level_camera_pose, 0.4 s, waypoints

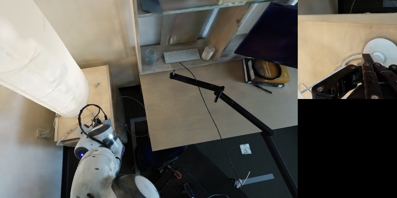R -307 928 203, -9 82 56, 13 57 -81, 0. Camera 981, 0 93 38, 100 0 0
R423732301491582556513557419000

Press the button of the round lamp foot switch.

R423735301491582557512557419000
